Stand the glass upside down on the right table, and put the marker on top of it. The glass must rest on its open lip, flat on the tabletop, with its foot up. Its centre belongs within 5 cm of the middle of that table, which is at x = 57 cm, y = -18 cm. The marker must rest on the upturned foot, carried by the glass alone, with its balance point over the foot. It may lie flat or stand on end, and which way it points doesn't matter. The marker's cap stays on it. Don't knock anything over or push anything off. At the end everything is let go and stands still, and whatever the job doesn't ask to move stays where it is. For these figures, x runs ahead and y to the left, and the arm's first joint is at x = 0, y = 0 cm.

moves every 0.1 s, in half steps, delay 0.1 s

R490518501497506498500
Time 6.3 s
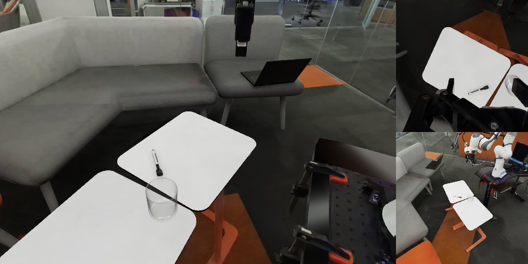C537 R522537383510597520485522403088e613432312

R480536502492514497500
R464560501487524494500
R450576504483530494500
R443576509483532494500
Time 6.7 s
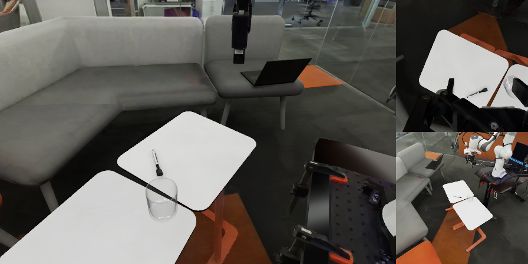C537 R522542381513598516480518404088e609432315

R436580512481534493500
R433582512481536493500
R439570514484534492500
R442572513482536491500
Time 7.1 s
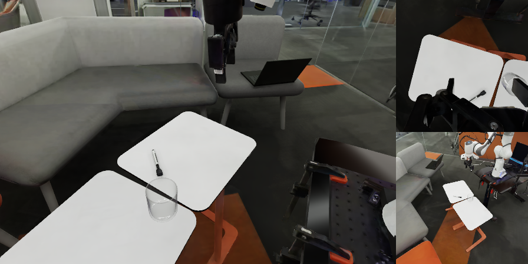C537 R515554381518598504466510406088e595434322

R441574511480538490500
R451560510482534491500
R450562509480536490500
R449566506479540489500
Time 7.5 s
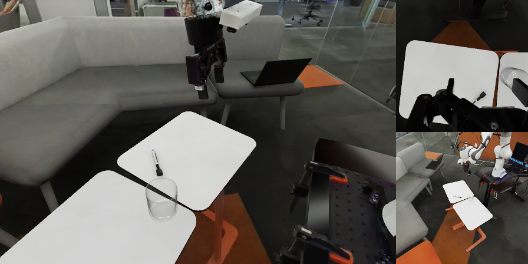C537 R508565380521598492452503412088e581439330

R456550506482532491500
R454558506481536488500
R451564502477540488500
R446570497474546486500
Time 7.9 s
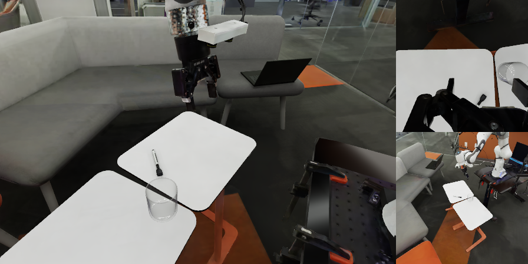C537 R503575380522595479438497421088e571445336

R443576497471548486500
R443576497471548486500
R442574494471548486500
R444568491471548486500
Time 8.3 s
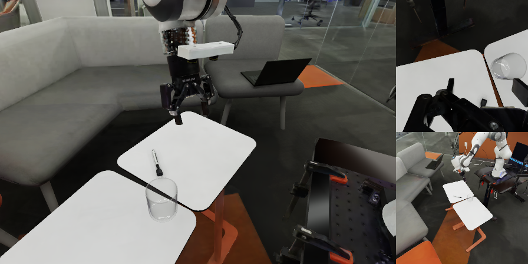C537 R498586378521590462422491438088e561455344

R446564488471548486500
R449558484471548486500
R451554484471548486500
R454548483471548486500
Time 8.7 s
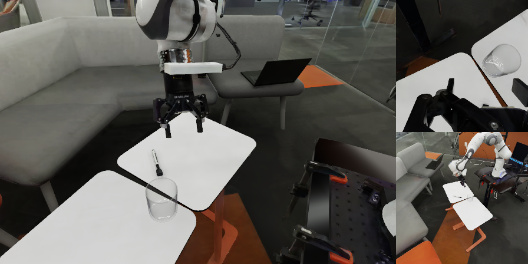C537 R492597375515583445409489459088e555466352

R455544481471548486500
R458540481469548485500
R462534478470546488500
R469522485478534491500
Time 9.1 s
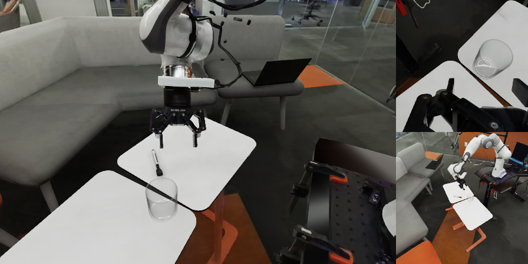C537 R488605371505574432402491482088e552475357

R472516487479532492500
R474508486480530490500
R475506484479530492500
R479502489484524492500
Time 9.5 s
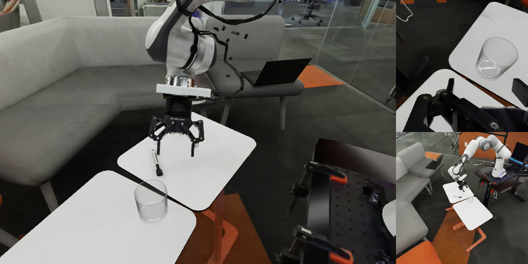C537 R486609369497567426400493499088e552480361

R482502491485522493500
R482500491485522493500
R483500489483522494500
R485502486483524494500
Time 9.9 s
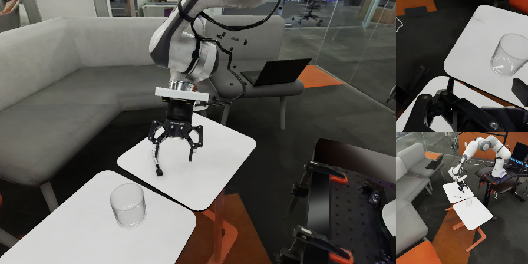C537 R484611366490562422401496510088e552482363

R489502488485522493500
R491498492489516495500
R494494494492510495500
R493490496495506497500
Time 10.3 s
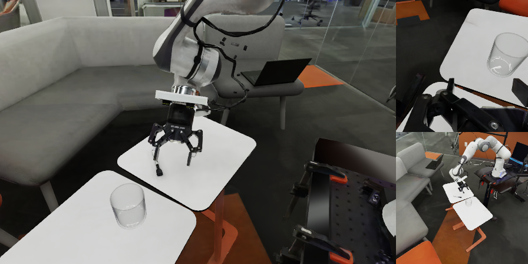C537 R483613365486559420401498516088e553484364

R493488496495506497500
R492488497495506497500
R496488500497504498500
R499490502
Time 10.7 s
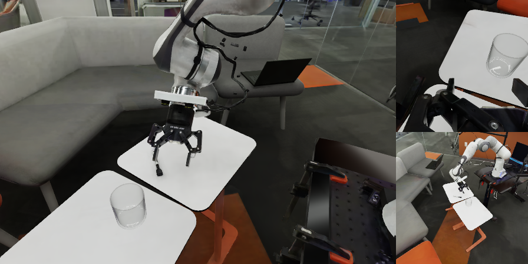C537 R483612365485558420402500518088e553484364

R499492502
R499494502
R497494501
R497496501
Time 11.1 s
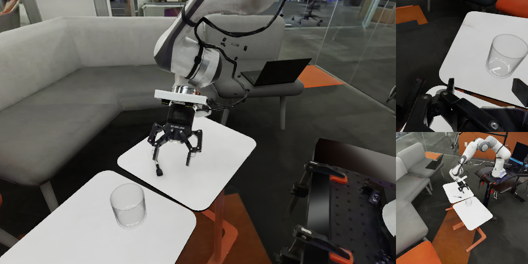C537 R483612365484557420402500519088e553484365

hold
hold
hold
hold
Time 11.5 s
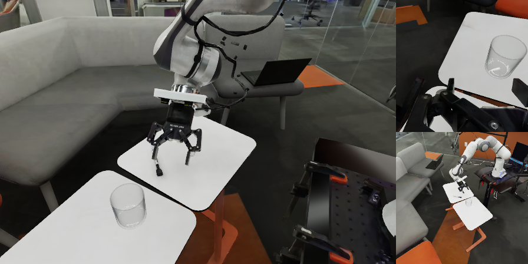C537 R482611365484557420402500519088e553484365

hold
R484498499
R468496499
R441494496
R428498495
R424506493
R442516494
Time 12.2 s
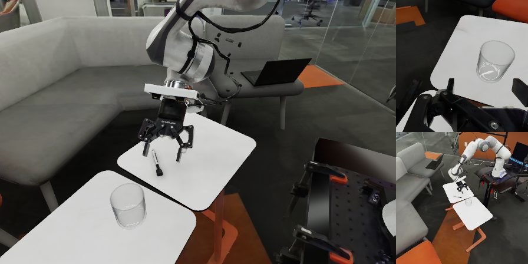C537 R474607364484557420402500520088e552485364

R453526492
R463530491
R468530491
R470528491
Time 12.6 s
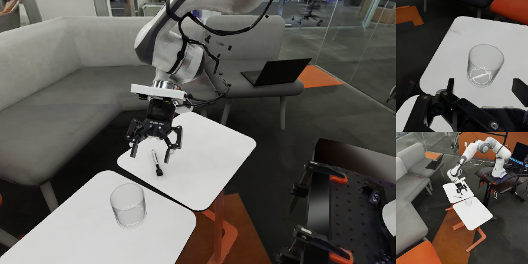C537 R468608363484558420402500519088e550487363

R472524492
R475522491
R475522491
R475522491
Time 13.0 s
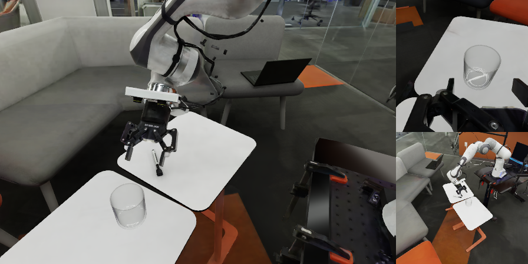C537 R465609361484557420402500519088e548490362

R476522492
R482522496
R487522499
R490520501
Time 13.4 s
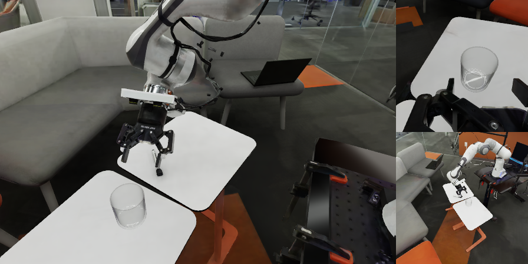C537 R463609360485557420402500519088e547491362

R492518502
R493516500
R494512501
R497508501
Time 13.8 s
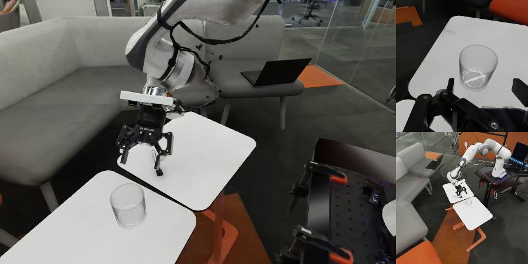C537 R462611360485557419402500519088e547493362

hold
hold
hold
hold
